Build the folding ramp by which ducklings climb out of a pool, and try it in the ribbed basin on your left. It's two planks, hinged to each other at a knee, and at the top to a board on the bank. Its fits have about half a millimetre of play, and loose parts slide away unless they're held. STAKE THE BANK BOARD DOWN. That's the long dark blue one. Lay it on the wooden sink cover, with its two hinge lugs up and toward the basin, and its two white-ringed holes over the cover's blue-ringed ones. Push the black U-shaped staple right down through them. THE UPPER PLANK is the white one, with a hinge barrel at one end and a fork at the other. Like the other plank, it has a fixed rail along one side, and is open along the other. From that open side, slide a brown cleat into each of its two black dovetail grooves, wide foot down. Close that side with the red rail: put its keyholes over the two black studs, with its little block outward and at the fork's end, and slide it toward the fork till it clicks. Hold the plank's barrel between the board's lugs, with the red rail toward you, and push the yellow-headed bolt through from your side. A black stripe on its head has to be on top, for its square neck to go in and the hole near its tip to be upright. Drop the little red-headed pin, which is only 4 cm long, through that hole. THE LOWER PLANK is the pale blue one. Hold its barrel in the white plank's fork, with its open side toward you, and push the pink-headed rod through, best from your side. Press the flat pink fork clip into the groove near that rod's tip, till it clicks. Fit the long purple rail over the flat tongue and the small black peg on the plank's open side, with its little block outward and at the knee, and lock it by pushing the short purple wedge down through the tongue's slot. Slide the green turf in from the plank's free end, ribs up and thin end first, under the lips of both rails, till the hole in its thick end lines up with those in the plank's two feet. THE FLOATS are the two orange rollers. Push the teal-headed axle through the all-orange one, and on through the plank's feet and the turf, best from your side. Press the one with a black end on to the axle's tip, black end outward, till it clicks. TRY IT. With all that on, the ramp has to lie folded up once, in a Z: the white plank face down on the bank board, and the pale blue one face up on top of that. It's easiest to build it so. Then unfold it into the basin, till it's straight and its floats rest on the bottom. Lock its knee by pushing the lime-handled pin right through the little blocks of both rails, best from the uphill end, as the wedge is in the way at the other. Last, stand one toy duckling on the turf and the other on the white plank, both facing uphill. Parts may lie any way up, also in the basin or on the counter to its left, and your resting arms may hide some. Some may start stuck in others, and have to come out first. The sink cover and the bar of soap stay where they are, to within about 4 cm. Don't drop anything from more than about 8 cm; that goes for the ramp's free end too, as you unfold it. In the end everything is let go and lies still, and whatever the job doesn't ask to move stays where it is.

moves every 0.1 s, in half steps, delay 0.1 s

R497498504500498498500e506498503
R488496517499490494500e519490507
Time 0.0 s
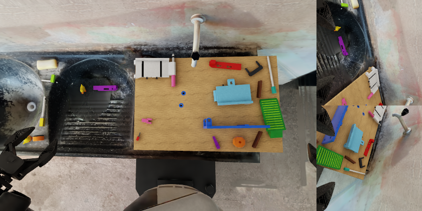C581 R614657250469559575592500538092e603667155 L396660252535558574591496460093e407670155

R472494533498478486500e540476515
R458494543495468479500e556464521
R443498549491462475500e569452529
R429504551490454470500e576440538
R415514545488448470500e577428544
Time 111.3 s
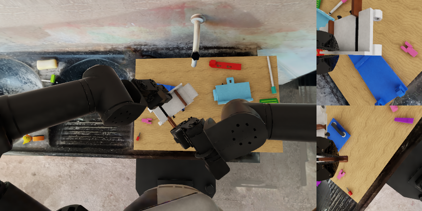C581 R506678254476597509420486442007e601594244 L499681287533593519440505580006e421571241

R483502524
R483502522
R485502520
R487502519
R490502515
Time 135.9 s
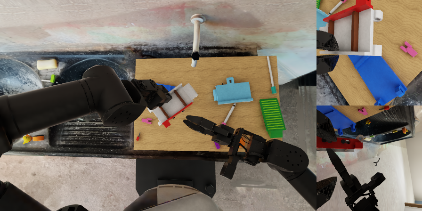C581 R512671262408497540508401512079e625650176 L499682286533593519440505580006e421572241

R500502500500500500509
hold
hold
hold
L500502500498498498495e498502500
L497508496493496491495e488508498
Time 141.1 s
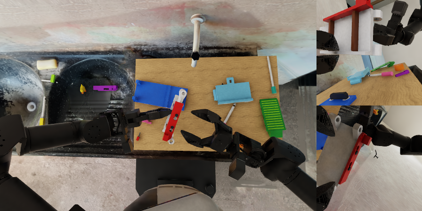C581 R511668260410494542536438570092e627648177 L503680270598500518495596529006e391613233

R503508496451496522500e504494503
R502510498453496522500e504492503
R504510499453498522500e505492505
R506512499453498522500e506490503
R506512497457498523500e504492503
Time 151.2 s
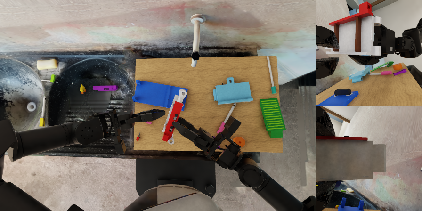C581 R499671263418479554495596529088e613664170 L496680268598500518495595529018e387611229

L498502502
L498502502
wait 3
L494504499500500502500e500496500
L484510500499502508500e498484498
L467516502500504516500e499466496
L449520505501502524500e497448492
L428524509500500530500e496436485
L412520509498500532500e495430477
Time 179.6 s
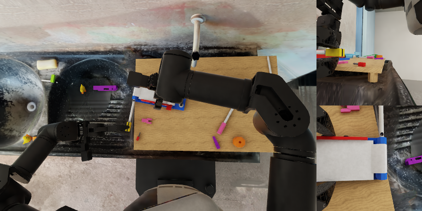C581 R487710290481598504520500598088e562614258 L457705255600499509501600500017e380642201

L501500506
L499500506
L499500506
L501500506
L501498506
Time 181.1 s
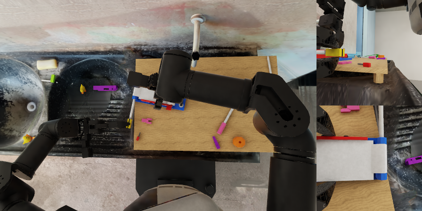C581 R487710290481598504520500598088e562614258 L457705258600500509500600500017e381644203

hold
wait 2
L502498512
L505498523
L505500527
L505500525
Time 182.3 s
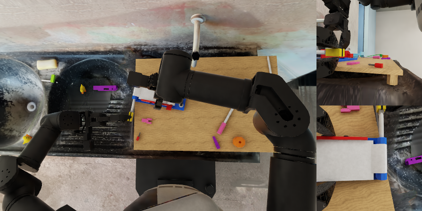C581 R487710290481598504520500598088e562614258 L459705266600500509500600500017e385647208

L502498514
L502500512
R499500496 L502500512
R499500494 L504498515
R497500492 L504498515
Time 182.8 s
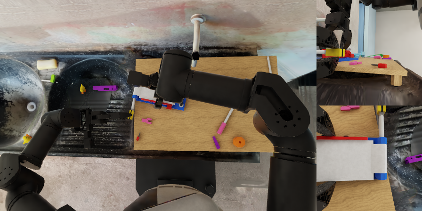C581 R487710291481598505521499598088e562614258 L459705268600500508500600499017e386648210

R497500492 L504498517
R497500492 L504496515
R499500492 L502496512
R499500494 L503496510
R497500494 L502496512
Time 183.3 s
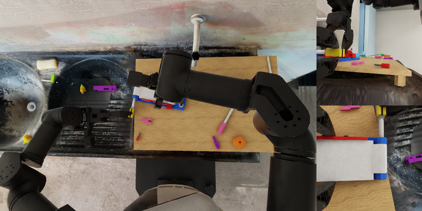C581 R487710291481598505521499598088e562614258 L459705269600500508500600499017e387649211

R497500492 L502498512
R497500492 L504498513
R497500492 L504496513
R497500492 L502496512
R499502492 L504496513
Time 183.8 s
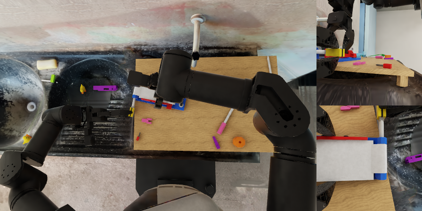C581 R487710291481598505521499598088e562614258 L460705270600500508500600499017e388649212

R497500492 L504496513
R497500492 L502496512
R497502492 L504496513
R497500492 L503496510
R499500492 L503496508
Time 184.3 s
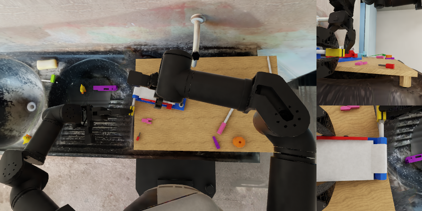C581 R487710291481598505521499598088e562614258 L460705272600500508500600499017e388649213

R499502492 L503496506
R499500494 L501496504
L501498504
L501498504
hold
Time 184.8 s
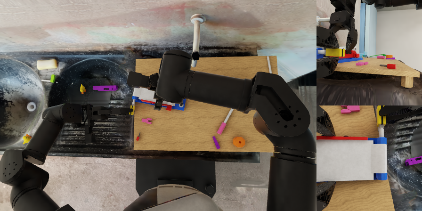C581 R487710290481598504520500598088e562614258 L460705273600500509500600499017e389649213

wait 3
L500498502
L499498504
L501500506
L501500506
L501500506
L499500504
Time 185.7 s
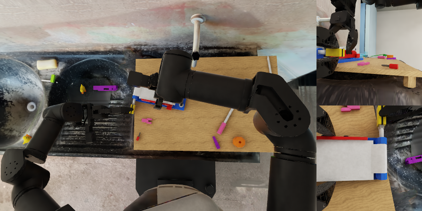C581 R487710291481598505521499598088e562614258 L460705274600500509500600500017e389650214

R497500496 L500500500
R497500496
R499500496
R499500496
R499500496 L500500502
R499500496 L499500504
L499502506
L499502506
L499500506
L499502504
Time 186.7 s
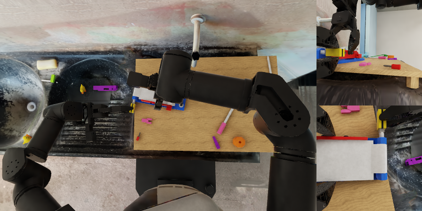C581 R487710290481598504520500598088e562614258 L460705275600499509501600500017e390650215

L499502504
L499502504
hold
L498502502
L498502502
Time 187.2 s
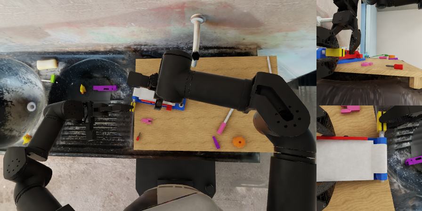C581 R487710290481598504520500598088e562614258 L461705276600500509500600500017e391650216

L500502502
L500502502
L499502504
L499502504
hold
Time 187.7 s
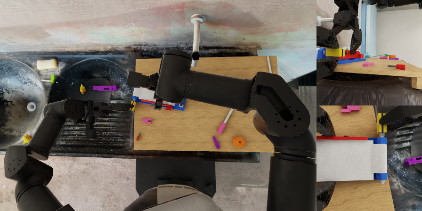C581 R487710290481598504520500598088e562614258 L461705277600500509500600500017e391651217

L498502502
L500502502
L500502502
L500502502
L499502504
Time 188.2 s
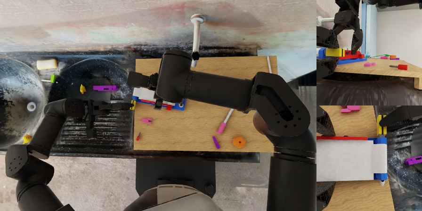C581 R487710290481598504520500598088e562614258 L461705278600500509500600500017e392651218

hold
L500502502
L500502502
L500502502
L500502502
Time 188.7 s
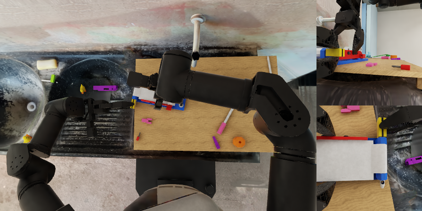C581 R487710290481598504520500598088e562614258 L461705279600500509500600500017e393651219

L500502502
hold
L500502502
L499502504
L499502504
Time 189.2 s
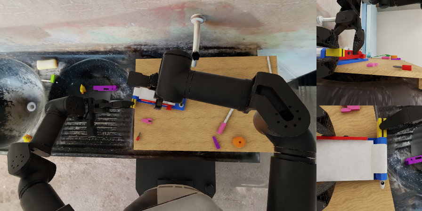C581 R487710291481598505521499598088e562614258 L462705280600499509501600500017e394651220

L499502506
L499502506
R498500498 L499502506
R497500496 L499502504
R497502496 L499502504
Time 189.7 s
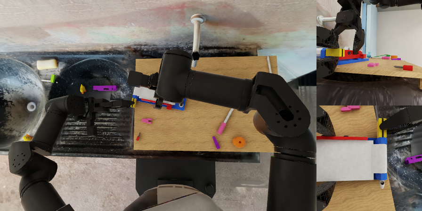C581 R487710291481598505521499598088e562614258 L462705281600499508501600499017e394651220

R497502496
R497500494
R497500494
R497500494
R497502494
R497502494
R499502496 L500502502500500500514
R500502500 L500502502500500500509
R500502500498498500514 L488500500500500502507
R500500502500500500505 L474504495
L467506494
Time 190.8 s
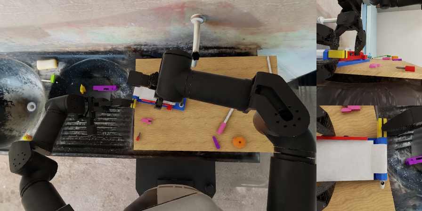C581 R488710290481598503520501598089e562613258 L460704281600499509501600500025e394650221

L469506494
R499474504 L474476495
R499450504 L477448493
R497452506 L484460496
R499472506504502501500 L492490497
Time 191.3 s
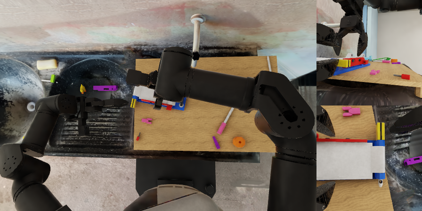C581 R487705290481598503520501598091e562611258 L455698281600499509501600500025e391647219

R502484502 L499504494
R502484502 L499506496
R501484504 L499506496
R501486504 L499506496
R501488504 L499504496
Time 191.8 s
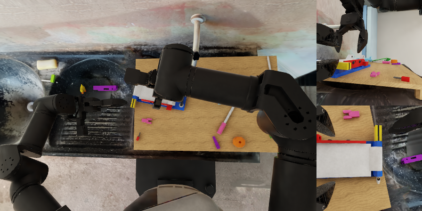C581 R487701290481598505521499598091e562608258 L454697281600500509500600500025e390646219

R502488502e498478500 L498504498
R502488502e498478498 L498504498
R503490508
R499494504
R500494502
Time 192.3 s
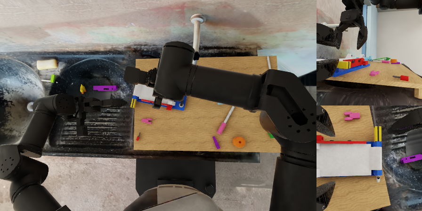C581 R488699291481598505521499598091e562605258 L454697281600500509500600499025e390646219

R500494502
R500492502
R500492502
R500492502
R500494502
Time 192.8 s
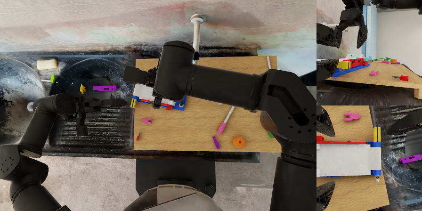C581 R487697291481598505521499598091e562604258 L454697280600500509500600499025e390646219

R502494502
R502492502
R500492502e498484498
R500492502e498484498
R501494506
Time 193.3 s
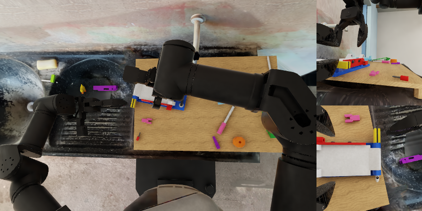C581 R487696290481598504521500598091e563603258 L454697280600500509500600499025e390646219

R499496504
R499498504
R499498504
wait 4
R501490496501500506500e524500499
R504468484505502521500e575498494
R508444473508506533500e617498483
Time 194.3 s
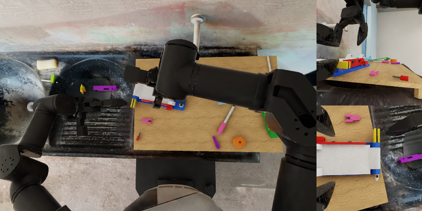C581 R487694290477597506521499598091e566602257 L454697280600500509500600499025e390646219

R512448473507506527500e599500481
R506474485502502512500e544502490
R499494492
R498500498
R498500500
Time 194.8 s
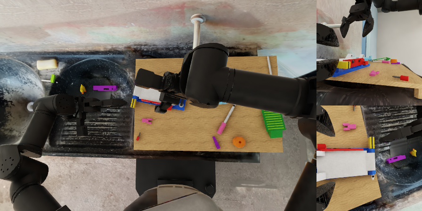C581 R489686286464593510524499597091e582602254 L454697280600500509500600499025e390646219

hold
R498502502502500502500e506504499
R498508512503502510500e523516495
R503514523503506521500e548530486
R513520526503510527500e570542477
R519522523504510531500e581550466
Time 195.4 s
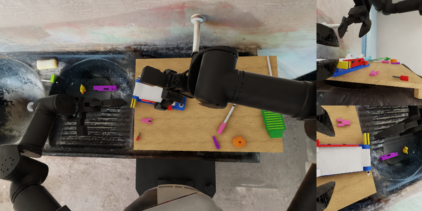C581 R488687292451586515528499596091e591607251 L454697280600500509500600499025e390646219

R524520515508508533500e589552455
R531516506508506533500e590550445
R535508495508504533500e583546438
R534502486508504529500e575538435
R533500478505504523500e560530439
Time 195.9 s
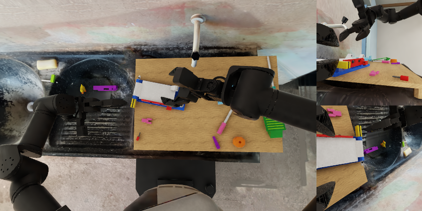C581 R494688295430567525533499594091e609617240 L454697280600500509500600499025e390646219

R525498477504502519500e545520451
R516498484503500510500e526512469
R508504489e510504487
R501500496
hold
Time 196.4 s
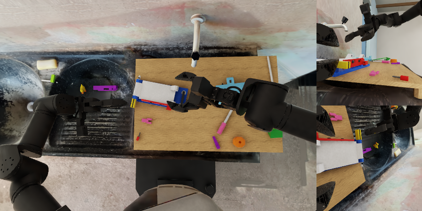C581 R498687291423558528534500594091e618621231 L454697280600500509500600499025e389646218

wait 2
L500460500
L500420500
L498436502
L498478502
hold
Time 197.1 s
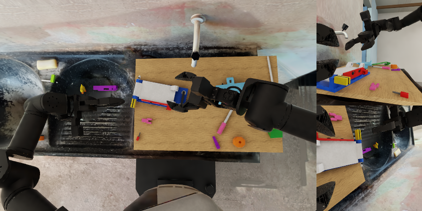C581 R498687291423558528534500594091e618621231 L454688281600500509500600499025e386642216

hold
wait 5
L502498498500500498500e500502498
L509494491499500494500e499502496
L519488480497500490500e495502489
L526484471496502485500e492502485
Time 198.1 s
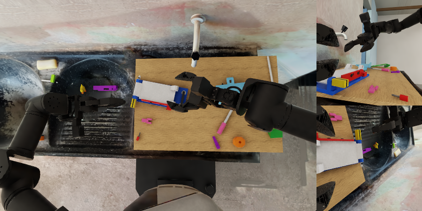C581 R498687291423558528534500594091e618621231 L456686280600497509504600499025e386642215

L531482462494500481500e490502481
L538476457491498477500e489500474
L537474448485498474500e488500472
L537468448482496471500e488500470
L535464450478492469500e486498466
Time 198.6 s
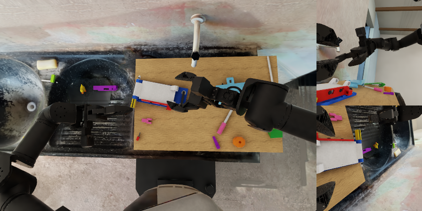C581 R498687291423558528534500594091e618621231 L465677270595473513528595490025e383642209

L530464454472488466500e485496464
L524468459466484467500e485494462
L516474468460480468500e483490459
L507482477454478468500e485486462
L500496482449474471500e485484462
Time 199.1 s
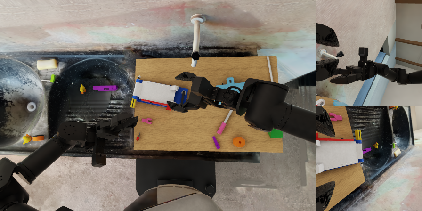C581 R498687291423558528534500594091e618621231 L470667263581454537557578473025e379641201

L494512487443472476500e485480462
L488530486438472480500e485478462
L484550482436470483500e486478466
L483566474433472487500e488478468
L481578463431474489500e490476472
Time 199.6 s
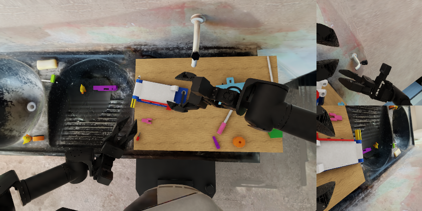C581 R498687291423558528534500594091e618621231 L466676262553476581581542459025e375635191

L480584453432476493500e489474474
L484588439434478495500e491476477
L487584430436482496500e492476481
L492576424442484498500e494476485
L494564423448488499500e494478487
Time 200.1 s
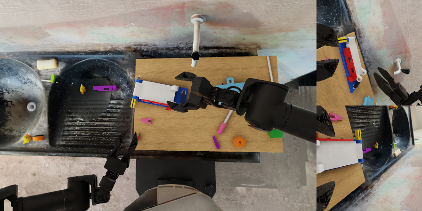C581 R498687291423558528534500594091e618621231 L461698248535525590591514461025e373630186

L498552425454490498500e495480489
L496540435464492499500e497484492
L499528449474496501500e497488494
L498518467484498502500e499492496
L500506486494500501500e500496498
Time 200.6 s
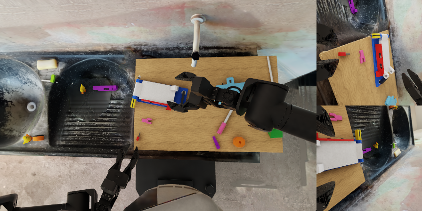C581 R498687291423558528534500594091e618621231 L461707235530549582593503464025e373626184

L501502496
hold
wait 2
L503504508487500504500
L508510519477498507500
L510498528479498505500
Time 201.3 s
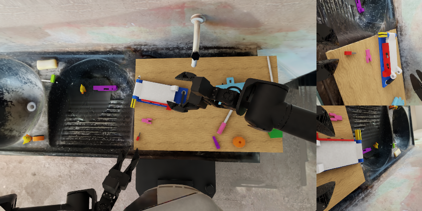C581 R498687291423558528534500594091e618621231 L461709234528557577594502465025e372625184

L512498528483500504500
L512502530485500506500
L512502530487500504500
L514502530
L510510528
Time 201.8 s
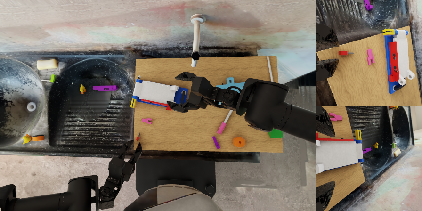C581 R498687291423558528534500594091e618621231 L463711240524570567594501466025e372625187

L504510513
L501504504
L500502500498500500475
L500502500498500502475
L498502502500500502483
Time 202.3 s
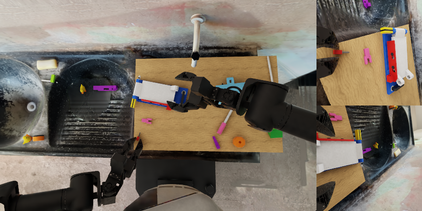C581 R498687291423558528534500594091e618621231 L464712242525570567594500465013e373627188

L498502500500500500491
L498502500500500500491
L500502498500500500491
L500492498
L500480498
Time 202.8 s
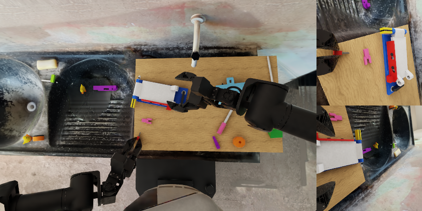C581 R498687291423558528534500594091e618621231 L464712242524570567594501465009e373625188

L500456500
L501436504
L501426506
L503424506
L501452506
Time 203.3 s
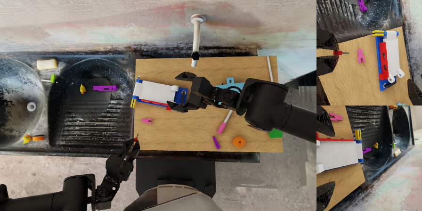C581 R498687291423558528534500594091e618621231 L464699241524571567594500466010e372618187

L501480506
L502496502
L504496503
L504496503
L502496502
L502496502
L502496502
hold
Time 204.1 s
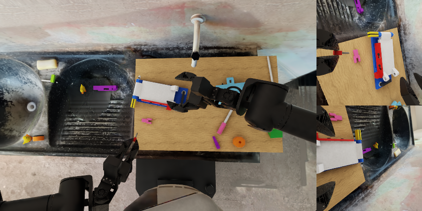C581 R498687291423558528534500594091e618621231 L464696242524570567594501465010e371614187

hold
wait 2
L498500502500502502491e500498500
L494496511505506505491e500490500
L491490525515512508491e500480500
L486492532519520513491e500470500
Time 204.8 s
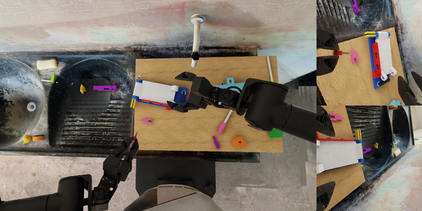C581 R498687291423558528534500594091e618621231 L464695245526566570592505461009e371611187

L479492538522526519491e502458502
L474488543527532526491e503450504
L472492543528540532491e507442509
L470496540527548540491e510434513
L467502536524554548491e515428520
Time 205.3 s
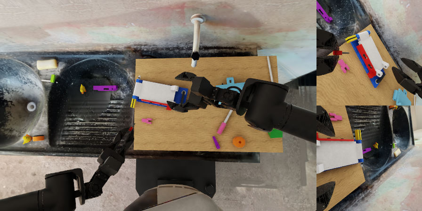C581 R498687291423558528534500594091e618621231 L459692255537557574569536438009e373599189

L463508533523560553491e521424527
L457514533520564559491e528424534
L449520534517566567491e533424543
L444520539515568573491e540426550
L441516547514568575491e547430559
